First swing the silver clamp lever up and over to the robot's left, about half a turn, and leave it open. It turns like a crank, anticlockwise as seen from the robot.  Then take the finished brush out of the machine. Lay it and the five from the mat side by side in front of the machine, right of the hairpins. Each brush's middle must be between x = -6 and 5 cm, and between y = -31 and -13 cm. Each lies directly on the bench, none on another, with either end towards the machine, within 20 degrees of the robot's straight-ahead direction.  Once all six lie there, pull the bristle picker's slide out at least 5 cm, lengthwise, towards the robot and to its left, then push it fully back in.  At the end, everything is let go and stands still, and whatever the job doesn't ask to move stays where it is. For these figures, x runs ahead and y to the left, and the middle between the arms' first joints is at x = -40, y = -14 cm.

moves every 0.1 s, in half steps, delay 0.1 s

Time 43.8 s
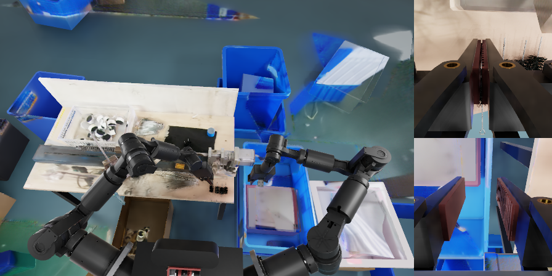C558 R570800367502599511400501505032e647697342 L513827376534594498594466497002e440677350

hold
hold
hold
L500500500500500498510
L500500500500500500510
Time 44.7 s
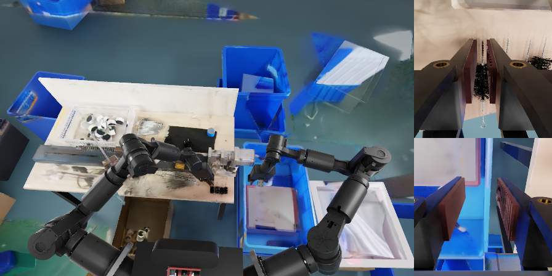C558 R570800367502599511400501505032e647697342 L513827376534594498594466497010e440678350

hold
L488468499
L478434497
L464400502500500500508
L454382506502500500508
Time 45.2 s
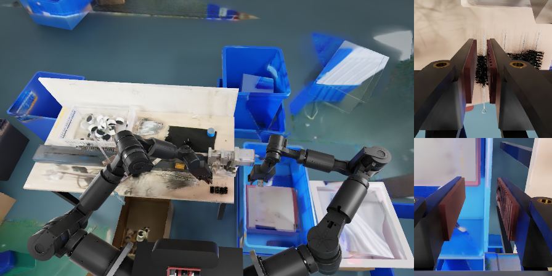C558 R570800367502599511400501505032e647697342 L510819376534594498594466497011e436670349

L449376511502500500512
L447374515500500500508
L446384539502494500512
L443394559504490502509
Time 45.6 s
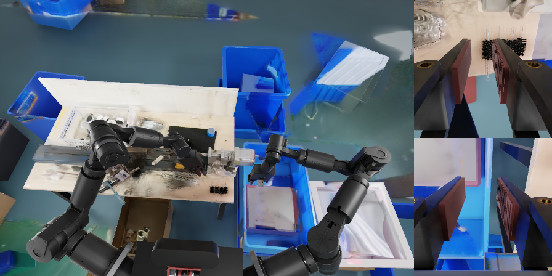C558 R570800367502599511400501505032e647697342 L499794379533594499594467497023e423652346

L445422585506486506512
L450448607508484508508
L455474623508480508510
L461492626509478510507
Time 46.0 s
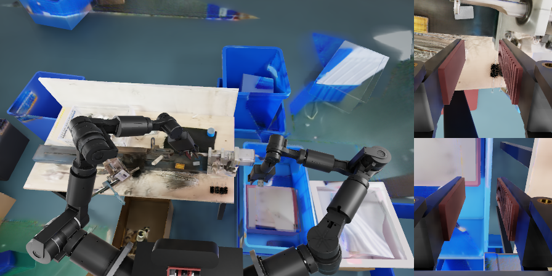C558 R570800367502599511400501505032e647697342 L488779397529596506596471505035e416646344

L463500628511480511510
L461506628511480511507
L458532618509478510508
L458554612509478510506
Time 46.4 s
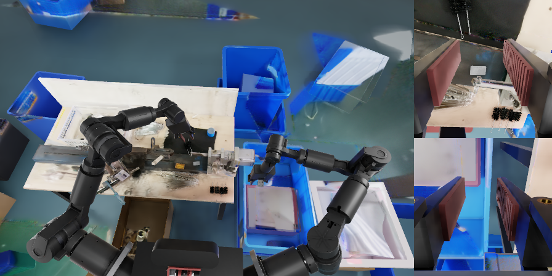C558 R570800367502599511400501505032e647697342 L480779424520596517595477519044e420656349

L458588582507482510506
L461612558507484510500
L468620536504488508500
L477620519502492506500
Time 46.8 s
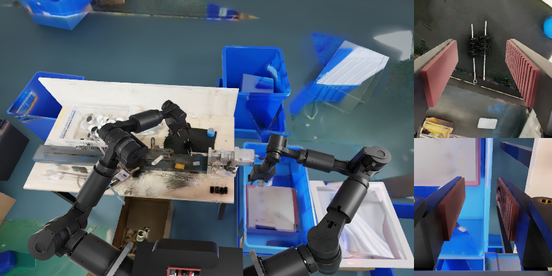C558 R570800367502599511400501505032e647697342 L471798440510596524593482531048e426672356

L489590513
L498562508
L503540510
L500534508
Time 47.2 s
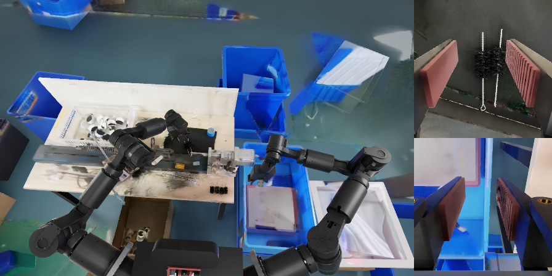C558 R570800367502599511400501505032e647697342 L469814444508596525593484533048e429685359

L500520502
L500508500
hold
hold
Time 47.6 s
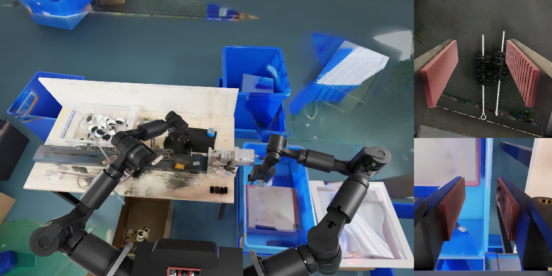C558 R570800367502599511400501505032e647697342 L469818445508596525593484533048e429689360

hold
hold
L500516502502502500480
L500532506502502502480
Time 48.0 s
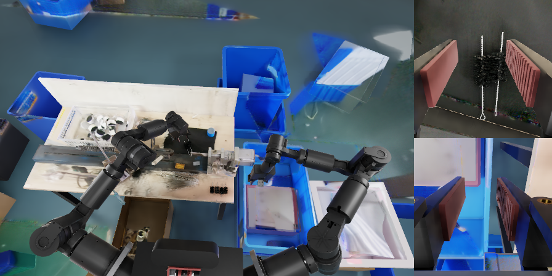C558 R570800367502599511400501505032e647697342 L470818445508596526593483533046e429690360

L500538506500502504469
L500536508500502504486
L500532506500500502492
L500530506
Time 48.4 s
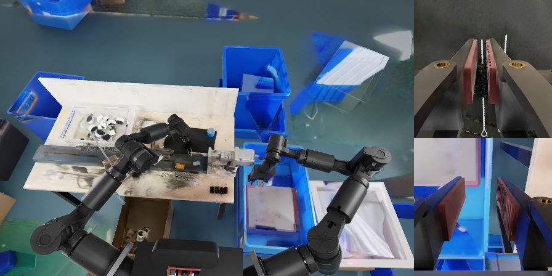C558 R570800367502599511400501505032e647697342 L470825446506596526594485532009e430697361

L500516504
L500506500
hold
hold
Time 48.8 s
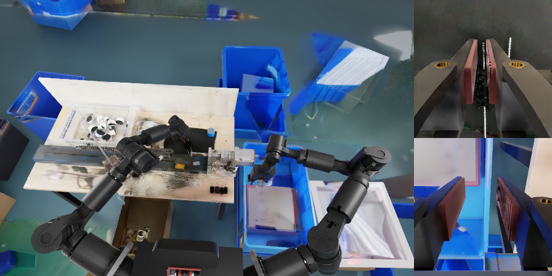C558 R570800367502599511400501505032e647697342 L470827447506596526594485532009e430701361

L500500500500500500491
L500500500500500500491
L500500500500500500504
L500500500500500500506
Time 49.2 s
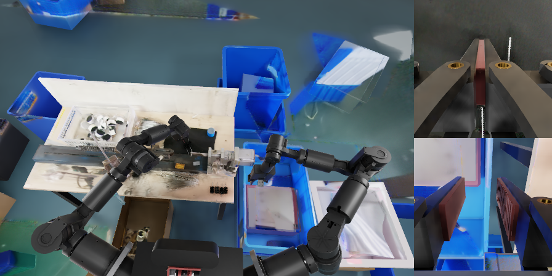C558 R570800367502599511400501505032e647697342 L470827447506596526594485532000e430701361

L500500500500500500506
hold
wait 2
L500482500
L500464500
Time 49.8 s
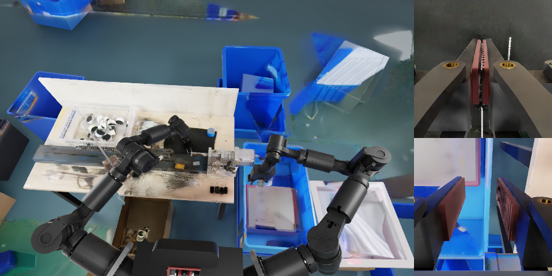C558 R570800367502599511400501505032e647697342 L470827447506596526594486532002e430700361

L500450500
L502442502
L502444502
L500446502
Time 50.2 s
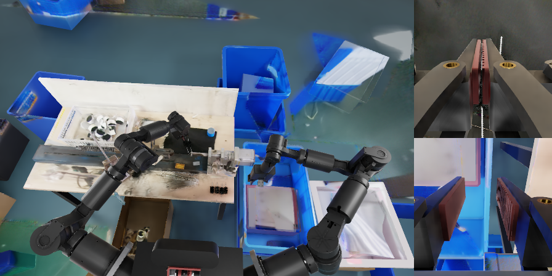C558 R570800367502599511400501505032e647697342 L470818447506596526594486532002e430693360

L500468502
L502490502
hold
hold
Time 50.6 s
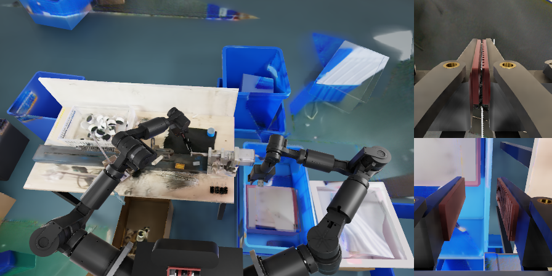C558 R570800367502599511400501505032e647697342 L470812447506596527594486532002e430688359

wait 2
L503466490500502498500
L507430482
L513398473500504498500
L518380465500506496500
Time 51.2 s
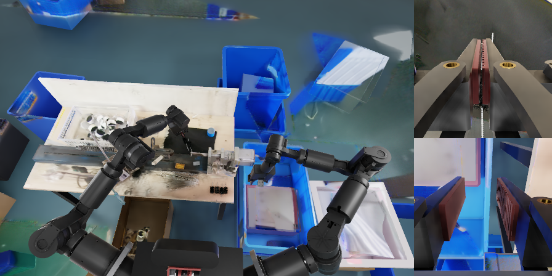C558 R570800367502599511400501505032e647697342 L471803444507596526594485531002e429679357

L523388441498508492500
L528400422495512490500
L531430400493516488500
L536452390493518486500
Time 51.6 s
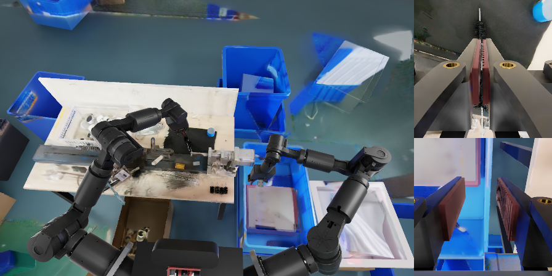C558 R570800367502599511400501505032e647697342 L476783430514597522595481524002e425659349

L535476378493518484500
L535488376493520484500
L535498378493520486500
L535504378491518486500
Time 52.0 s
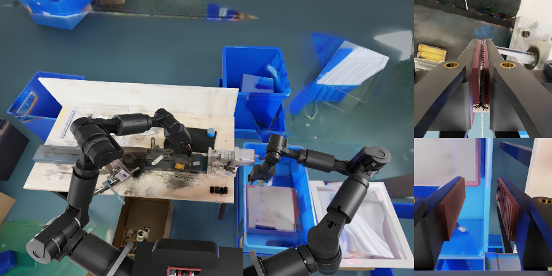C558 R570800367502599511400501505032e647697342 L483779405526595514595472512002e417645342

L542530386493518486500
L546552395493516488500
L550580423496512492500
L549602447496508494500
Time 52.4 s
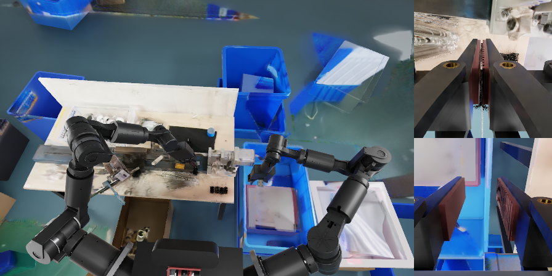C558 R570800367502599511400501505032e647697342 L493786383537593506593463502002e416644342

L546616469
L541624482
L538618490
L532612492
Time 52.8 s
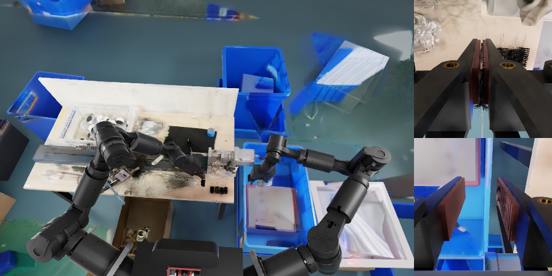C558 R570800367502599511400501505032e647697342 L502809377539592504592461500002e428659348

L520592497
L512572501
L504540500
L500512500
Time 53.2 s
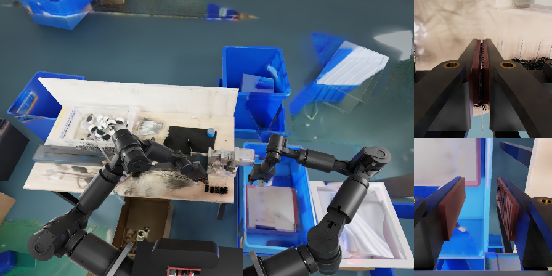C558 R570800367502599511400501505032e647697342 L507826377539592503592461500002e436672351

hold
hold
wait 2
L500500500500500500510
L500500500500500500510
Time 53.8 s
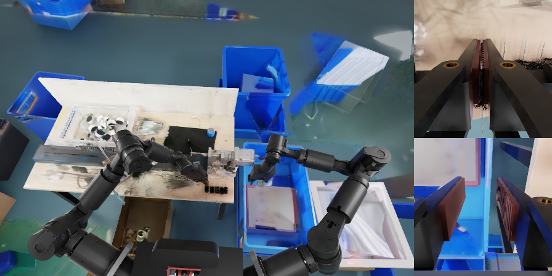C558 R570800367502599511400501505032e647697342 L507827377539592503592461500003e437674351

L500500500500500500508
hold
hold
hold
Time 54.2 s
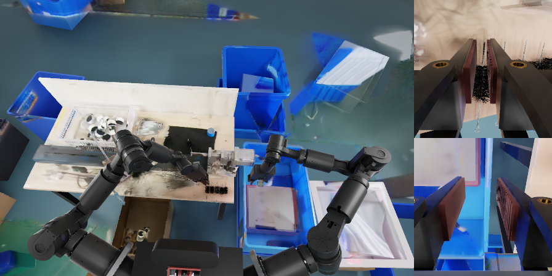C558 R570800367502599511400501505032e647697342 L507827377539592503592461500010e435671351

hold
L492468498
L482436495
L472406500502500500508
L466386506502500500508
L463376512500498500511
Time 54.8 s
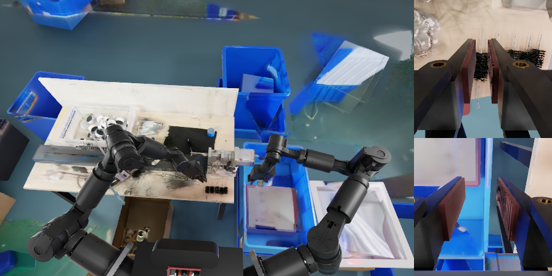C558 R570800367502599511400501505032e647697342 L502813377538592504593462500014e431662348

L463376514500498500508
L464386534502496502512
L461392556504494504509
L463418586506490508512
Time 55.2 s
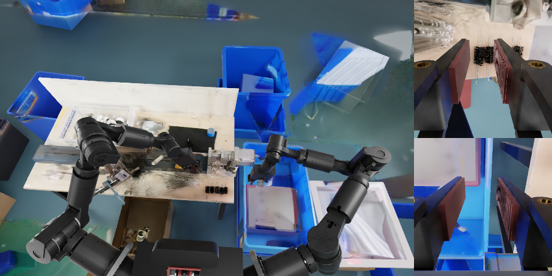C558 R570800367502599511400501505032e647697342 L493790381536593504593464502026e418646343

L466442606509488510508
L468472620509486512511
L473492622509484514507
L475502626509484516510
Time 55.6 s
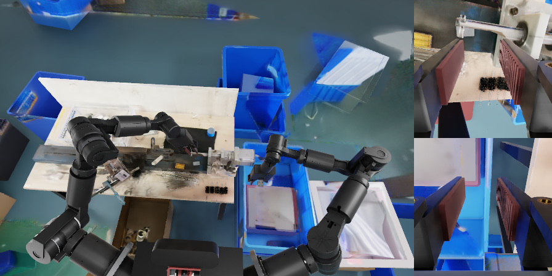C558 R570800367502599511400501505032e647697342 L487778404529595513595470509037e417646343

L475510622509486516507
L476536613511484513509
L474564604509484514506
L476598569507488514505
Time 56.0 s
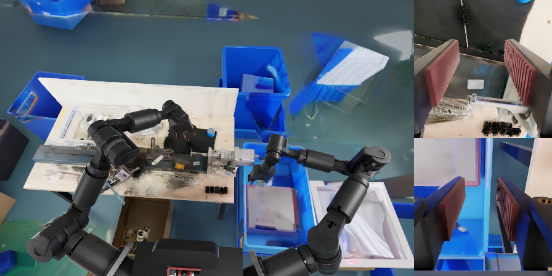C558 R570800367502599511400501505032e647697342 L481783429516596522596479518046e426659349

L482618541507488512500
L489618519503492510500
L495614510502496508500
L498580508
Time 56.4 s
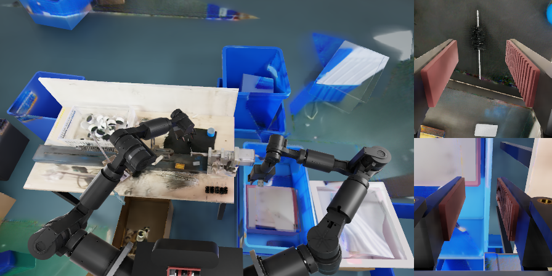C558 R570800367502599511400501505032e647697342 L478805437507596527596486525048e434676353

L500554506
L502536508
L500532508e489532517
L500518504e489518513
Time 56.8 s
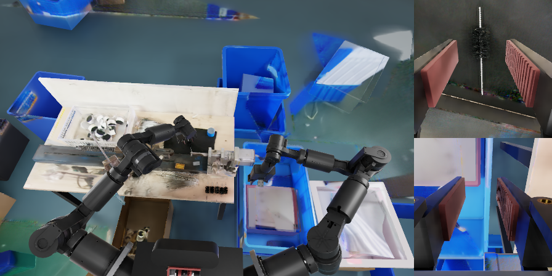C558 R570800367502599511400501505032e647697342 L478816439506596528596487525048e436686355

L500506498
hold
hold
hold
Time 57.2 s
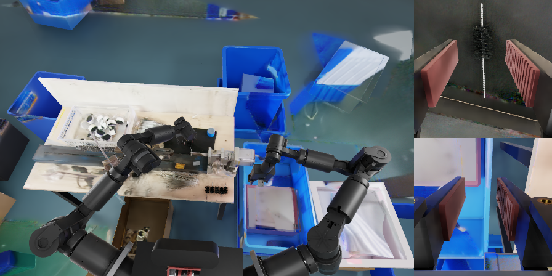C558 R570800367502599511400501505032e647697342 L478818439505596527596487525048e435689356

hold
L507508484494500500500
L512514469490500501500
L516516467490498501496
L514522465490498501500
L511528483494500500470
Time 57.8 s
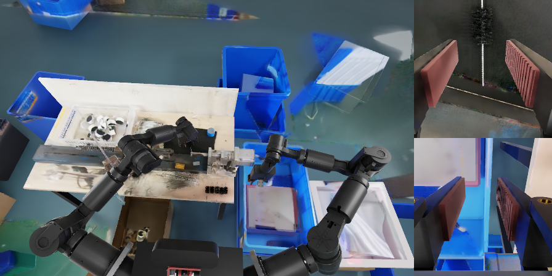C558 R570800367502599511400501505032e647697342 L480820434505597522596489527047e435691357

L504534500498500500473
L502532504500500500484
L500528502
L500516502e490520509
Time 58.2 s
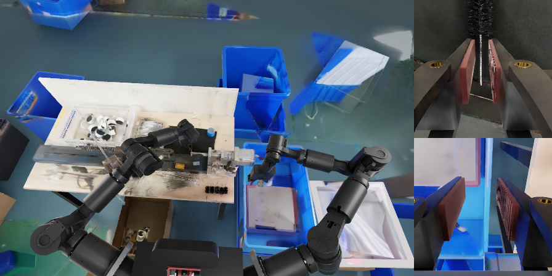C558 R570800367502599511400501505032e647697342 L482826433505598520596489528015e435698358

L500506500e490508509
hold
hold
hold
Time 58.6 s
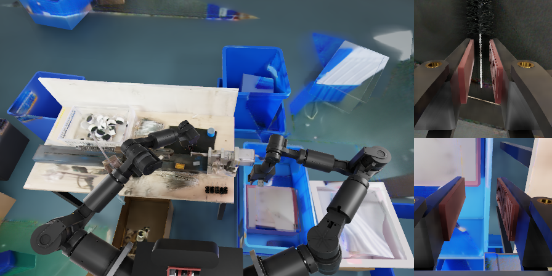C558 R570800367502599511400501505032e647697342 L482828433505598520596490527016e435700358

L500500500500500500490
L500500500500500500490
L500500500500500500494
L500500500500500500506
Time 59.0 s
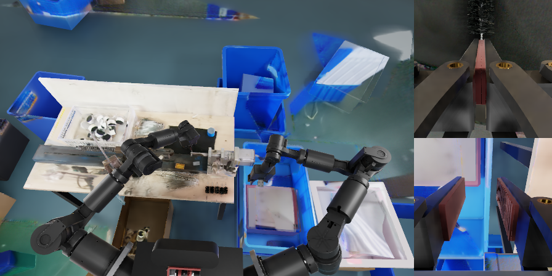C558 R570800367502599511400501505032e647697342 L482828433505598520596490527001e435699358

L500482500
L500464500
L500450500
L502442502
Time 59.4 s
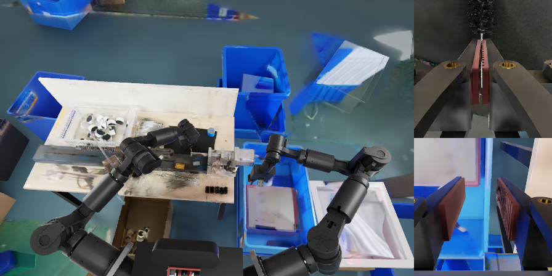C558 R570800367502599511400501505032e647697342 L481822433504598520596490527002e434695358

L500444502
L500448502e486464503
L502470502e488482505
L502488502
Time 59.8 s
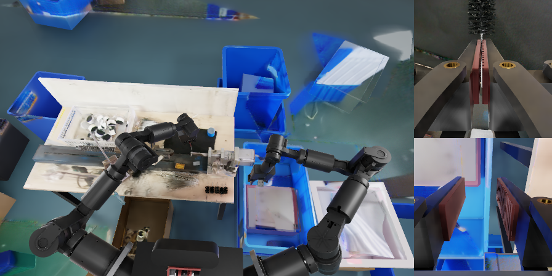C558 R570800367502599511400501505032e647697342 L482812433505598520596490527002e433688358

hold
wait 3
L498466502
L496430502500502498500
L498396500500504496500
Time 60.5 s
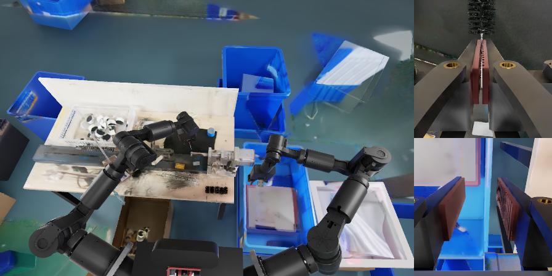C558 R570800367502599511400501505032e647697342 L481808433504598519596490527002e431684358

L498378496498504496500
L504384466497508490500
L509396435497512486500
L513430405495516484500
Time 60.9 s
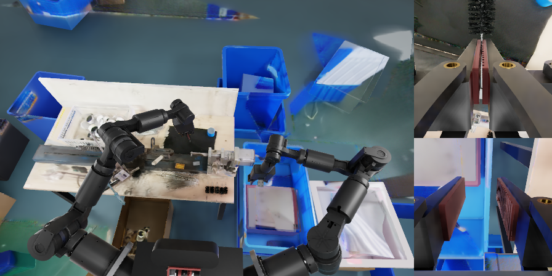C558 R570800367502599511400501505032e647697342 L481786428510598517597486522002e424667355

L520458389495518482500
L521480379493518482500
L519492375493518482500
L523506379495516482500
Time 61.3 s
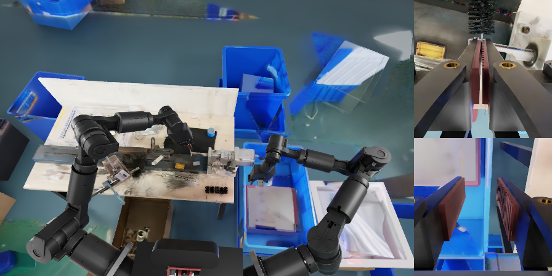C558 R570800367502599511400501505032e647697342 L484779404524597510596475511002e413649348

L521520379495514484500
L520544385495512488500
L522562397496510492500
L523582411498508494500
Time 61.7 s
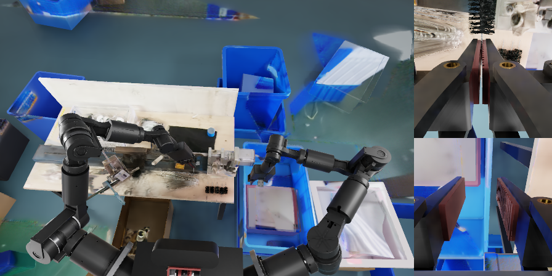C558 R570800367502599511400501505032e647697342 L490785380536593505593464502002e410644344

L522596423500506498500
L520608431e599542487
L521614435
L517608449
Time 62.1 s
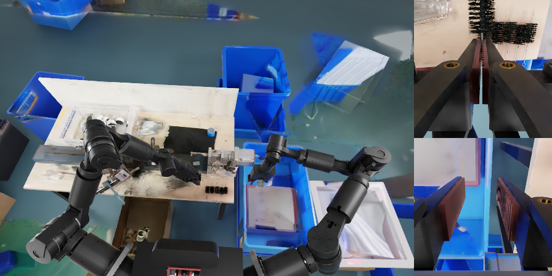C558 R570800367502599511400501505032e647697342 L496807363538592503592462500002e427652342

L514604459
L511586477
L508568494
L504538500
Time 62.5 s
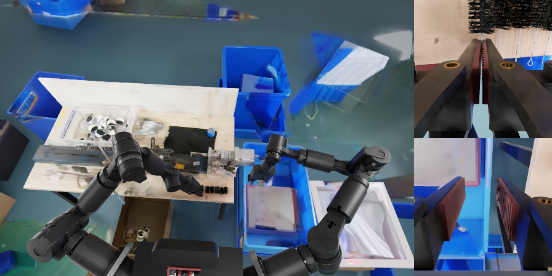C558 R570800367502599511400501505032e647697342 L499824358537593503593463499002e441662341

L500512500
hold
hold
L500500500500500500510
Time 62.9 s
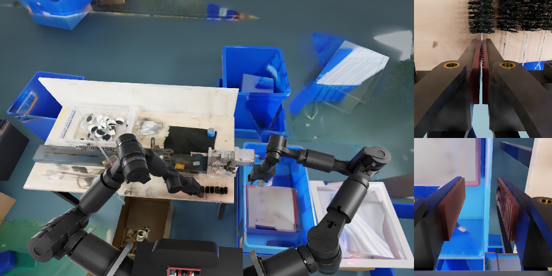C558 R570800367502599511400501505032e647697342 L499827358537593503593463500002e442666342

L500500500500500500510
L500500500500500500508
hold
hold
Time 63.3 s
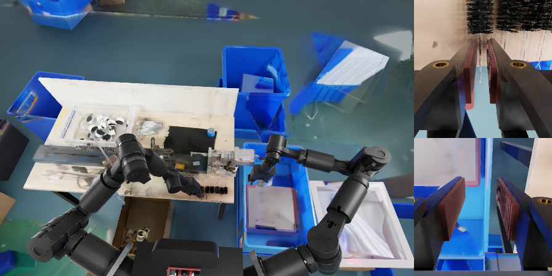C558 R570800367502599511400501505032e647697342 L499827358537593503593463500010e442665342

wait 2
L488468501498498500500
L476436499496496500500
L456406496486490505500
L440388493476484507500
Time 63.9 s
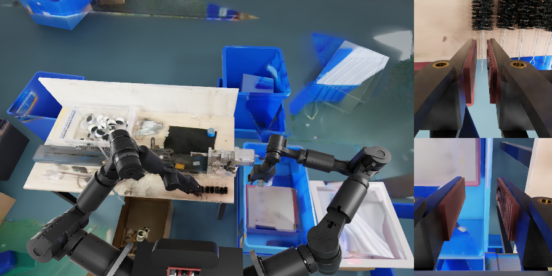C558 R570800367502599511400501505032e647697342 L495819357536593500593464503010e435659343

L434378494474482507500
L431380490474480507500
L429380488474480507500
L427382488474482507500
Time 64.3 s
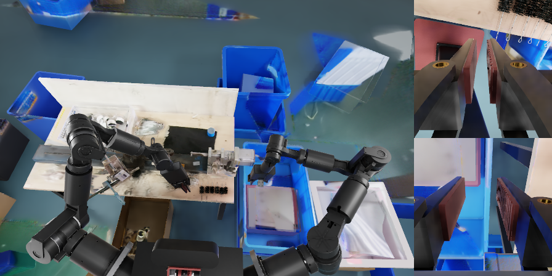C558 R570800367502599511400501505032e647697342 L479795355529595487594474521010e409645346

L423386486476484507500e406454467
L421390484478484507500e416456456
L417392480480482507500
L413396481482486507500
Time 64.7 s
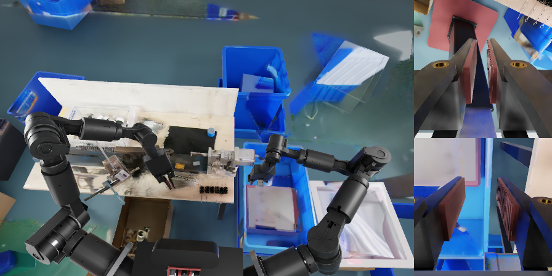C558 R570800367502599511400501505032e647697342 L462772351525593474592485536010e388636339

L411398477482488505506
L409402475482488505506
L409404475484488505507
L405408475484488505505e438484435
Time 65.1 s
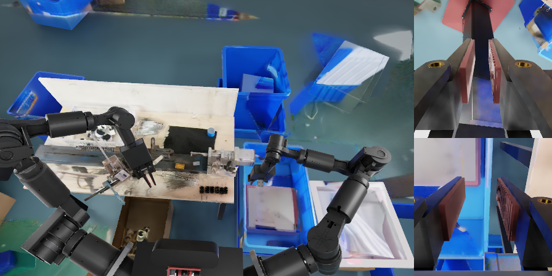C558 R570800367502599511400501505032e647697342 L442752345523590463589496546015e371631329

L401416477486486503507e440486429
L397426476488484501506
L393442478492486498510
L389456478494486496508
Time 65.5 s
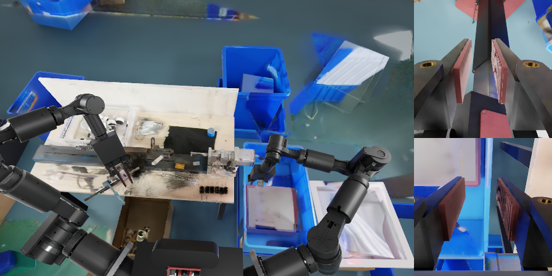C558 R570800367502599511400501505032e647697342 L421735340526587457583503555021e357630316

L387476480496482496513
L387490482498480494510e464504424
L389516488500472494513e478502427
L387540492498460496509
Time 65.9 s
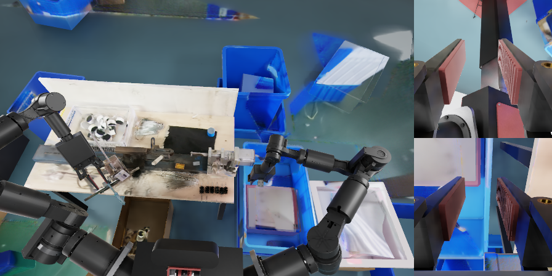C558 R570800367502599511400501505032e647697342 L397732336534584458576501565034e346631301

L398566498500452496509
L410584505500444498505
L422600508498438500500e505500488
L429612512498434500500e504500506
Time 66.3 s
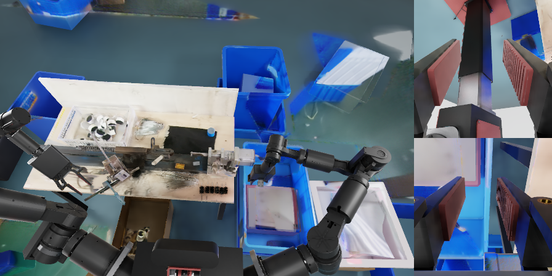C558 R570800367502599511400501505032e647697342 L376746337548584474547500588043e343633291

L433618512498430502500
L437620511498430502500
L437622511498432502500
L439622513498432500500
